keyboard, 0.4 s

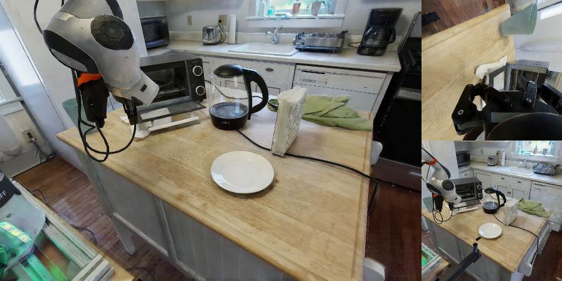R -284 276 632, -30 72 63, -30 -70 65, 88. Camera 398, -2 55 84, 100 4 0

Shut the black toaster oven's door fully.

> a2 f10 w5
